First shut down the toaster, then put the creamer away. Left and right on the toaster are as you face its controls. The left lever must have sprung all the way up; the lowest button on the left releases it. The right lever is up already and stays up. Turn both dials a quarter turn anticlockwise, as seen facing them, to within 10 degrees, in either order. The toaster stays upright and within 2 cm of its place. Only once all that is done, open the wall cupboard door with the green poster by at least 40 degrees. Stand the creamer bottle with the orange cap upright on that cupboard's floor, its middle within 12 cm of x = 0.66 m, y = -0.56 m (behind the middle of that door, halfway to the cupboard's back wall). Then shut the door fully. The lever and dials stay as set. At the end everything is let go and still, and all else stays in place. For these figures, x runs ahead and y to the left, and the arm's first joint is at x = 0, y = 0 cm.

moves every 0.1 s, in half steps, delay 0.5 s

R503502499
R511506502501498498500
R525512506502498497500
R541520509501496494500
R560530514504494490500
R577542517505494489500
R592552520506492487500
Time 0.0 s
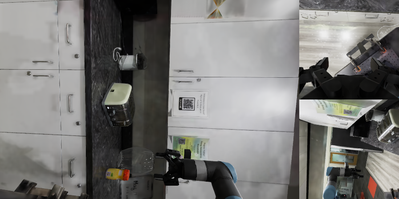C675 R602505151501600501482501402085

R604562523506490483500
R615570527507488481500
R624578528507486478500
R628586529508484476500
R632592531509484475500
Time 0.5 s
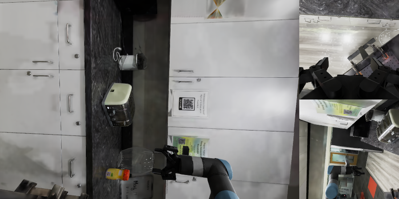C675 R609508152505600503484503401085

R631598532507482474500
R629604531508482472500
R625608531507480469500
R617612531506480468500
R608612530507480467500
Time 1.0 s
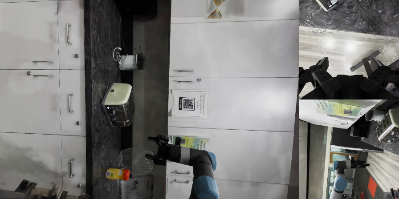C675 R627518156516599507491508401085

R598612528505480465500
R587612526505480465500
R576608526503478464500
R563606523503478464500
R552600523502478466500
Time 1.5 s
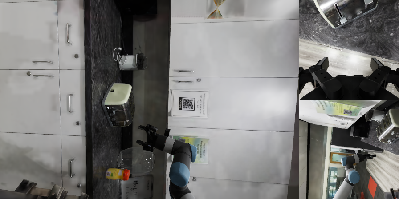C675 R647532161530594513503513401085

R538596522502480466500
R526588519501480465500
R515582517500482467500
R507574516500482467500
R499568513499482468500
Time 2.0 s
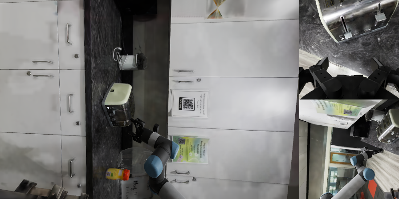C675 R661548165546587519516514402085

R490560512499484471500
R485554509499484471500
R480546509498486473500
R477540507499488476500
R475532506498488480500
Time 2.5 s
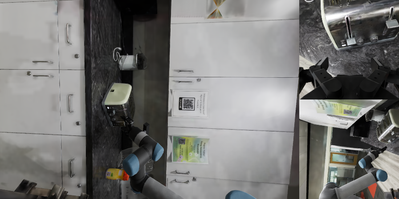C675 R666560168559577525528510405085

R476528504497490482500
R479522503498492485500
R482518503497494489500
R485514502498496492500
R487510501
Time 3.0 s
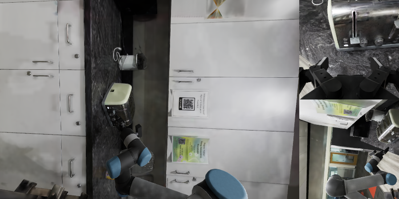C675 R665567170568567530537504407085

R490508501
R493506500
R493506500
R494506501
R494506501
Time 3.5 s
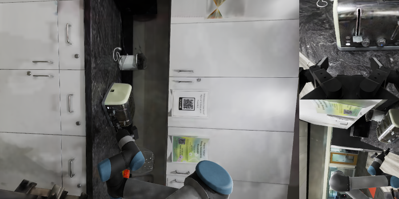C675 R662570171572562532540500409085

R497504501
hold
hold
hold
hold
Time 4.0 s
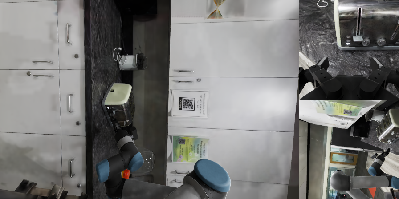C675 R661570171572561532541499409085

R526518511
R579564536500496500500
R625610560500494500500
R636626566500494500500
R608604554
R572570536
R539540520
R520520510
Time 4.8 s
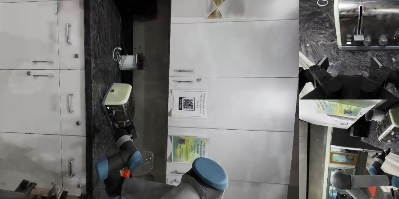C675 R664573172572562533542500409085

R510508504
R506504501
hold
hold
hold
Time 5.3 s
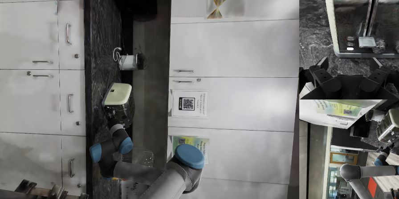C675 R679587180571562534544500410085

hold
hold
R500498500500500500460
R503496499502500501460
R503496499502500501460
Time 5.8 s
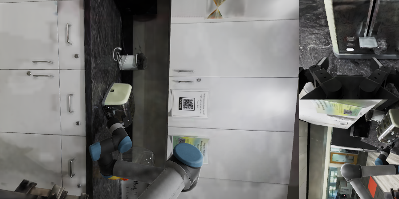C675 R680588180571562534544500410085

R504496500
R506496501500500500460
R509494501501500498460
R511494502501500498460
R511494502501500498460
R509494501501500498468
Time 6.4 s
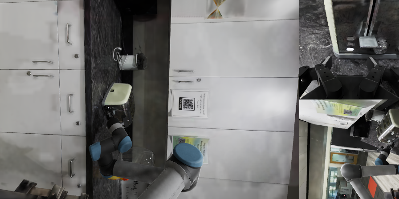C675 R680588180570562534544500410064

R508496503500500500482
R508498503500500500494
R508498503500500500495
R508498503
R508496503
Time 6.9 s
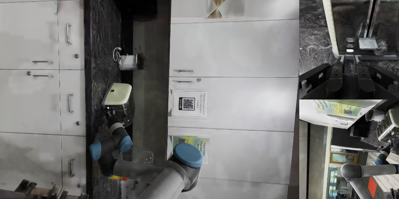C675 R680588180571562534544500410018

R507498504
R507498504
R507498504
R505498503
R505498503
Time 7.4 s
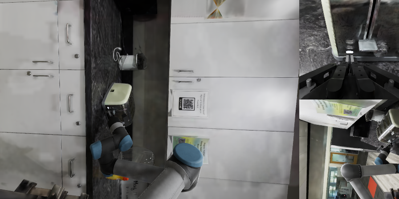C675 R681588181571562534544500410001

R505500503
R507500504
R508500503
R505500503
R505500503
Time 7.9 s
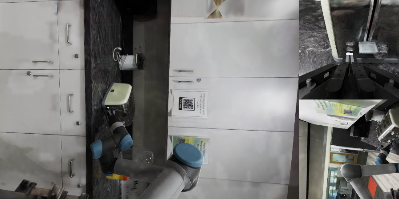C675 R682588181571562534544500410001

R507500504
R500500500
hold
R498498499
hold
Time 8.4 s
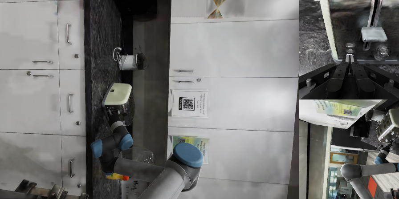C675 R683588181571562534544500410001

hold
hold
hold
R492498490506500501540
R483496482511500505540
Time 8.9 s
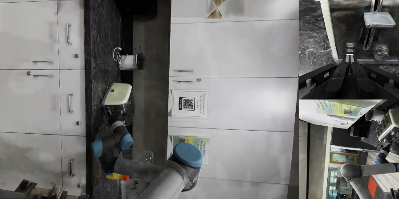C675 R683588182571562534543500410001

R477496473516500508540
R474496470518500509540
R484494466529500514529
R497492463539500517515
R502492471535500515500
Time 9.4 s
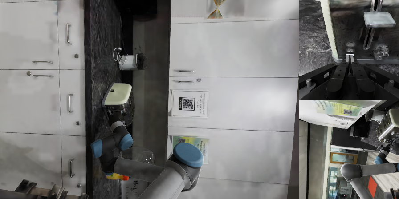C675 R683588181570562535544501410001

R510492469539500517500
R513492468540500518500
R513494472536500518500
R514496471538500519500
R513498472538502519500
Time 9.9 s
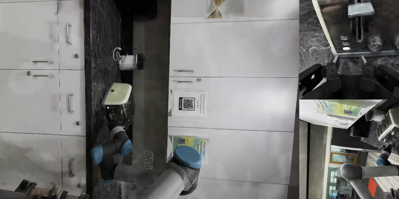C675 R680588177567561542543515411042

R513498472538502519500
R509500478531502515500
R509500478528500515500
R509500478526500514500
R509500478525500513500
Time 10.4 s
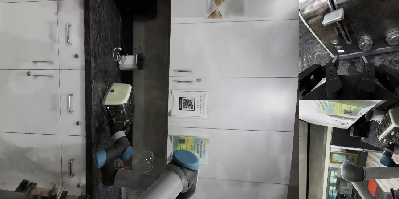C675 R681586173561557554541536416044

R510500480525500513500
R509502482523500512500
R511502486520500510500
R512502489516500508500
R513502491513500506500
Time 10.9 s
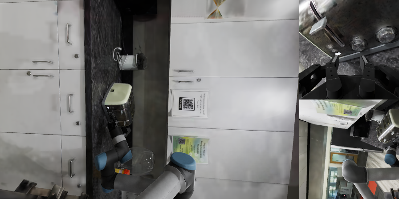C675 R683585170557553563538552423044

R513504494511500505500
R512504496508500505500
R511504497507502504500
R511504497507502504500
R511504497507502504500
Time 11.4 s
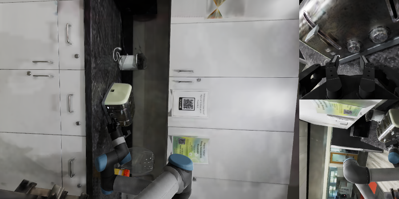C675 R684585168554548569535562430044

R509504496505500503500
R509502496505500503500
R509504496505500503500
R509504496505500503500
R509504496507500504500
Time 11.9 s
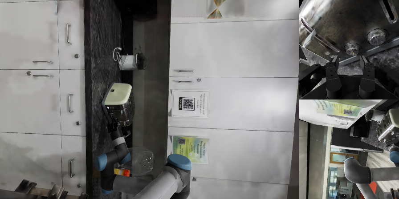C675 R686585168553546571533566432044

R509504496507500504500
R509504496507500504500
R509504496505500503500
R507504497
R504504498
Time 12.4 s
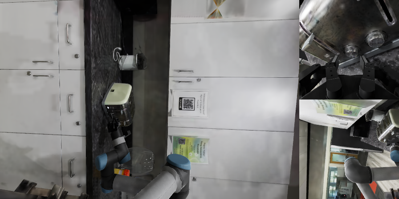C675 R687585167552545572532568434044

R504504498
R501504498
R501504498
hold
hold
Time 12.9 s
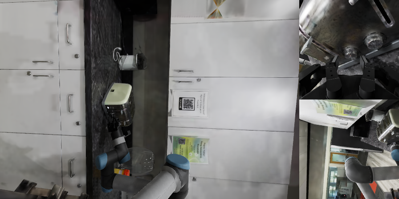C675 R688585167552544574532570436044

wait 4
R500500500
R503500499500502500500
hold
hold
R500500500500502500460
R500500500500500500460
R499500502500500500460
hold
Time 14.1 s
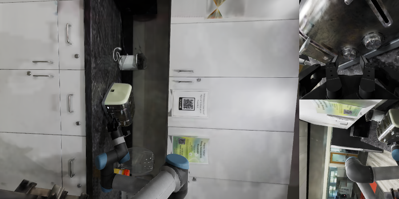C675 R689585167552544574531571436044

R499502502500500500470
R497500501500500500475
R497500501500500500475
R497500501500500500475
hold
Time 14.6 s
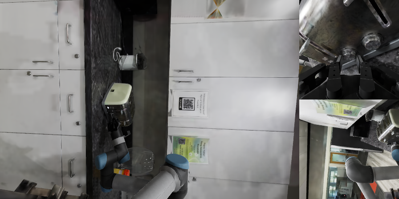C675 R689585167552543573531571436027

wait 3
R497498501
R497498501496500500490
R498498499492500497490
R498496499489500495490
R498496499485500493490
R498496499484500492490
R498496499479500489490
R498496499474500489490
R498496499471500486490
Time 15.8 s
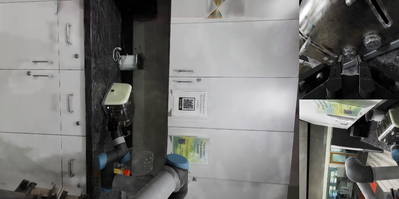C675 R689585167553544573531570435025

R498496499469500485490
R498496499467500484490
R498496499466500483490
R498496499464500482490
R498496499461500480490
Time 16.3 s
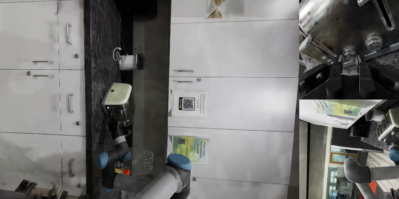C675 R689585167555548568534562429025

R498496499458500481490
R498496499456500480490
R498496499454500479490
R498496499453500477490
R498496499451500476490
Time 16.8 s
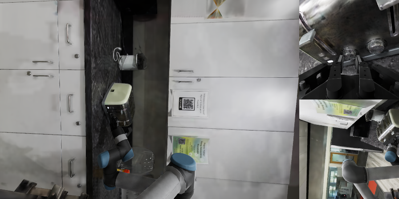C675 R689585167559555560538546420025

R499494497449500475490
R499494497448500474490
R499494497445500475490
R499494497445500475490
R499494497443500474490
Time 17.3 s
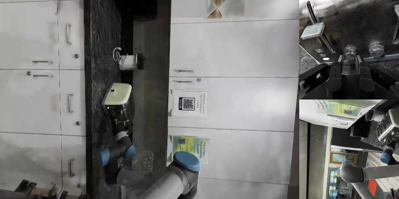C675 R689585167565560546542522412025

R498494499444500472490
R500494500444500472490
R500494500444500472490
R500492500444500472490
R500492500444500472490
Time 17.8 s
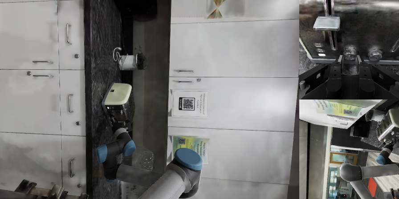C675 R689585166573561530543492410025

R500492500444500472490
R500494500448500474490
R499496502452500475490
R501496503459498479490
R501498503467498482490
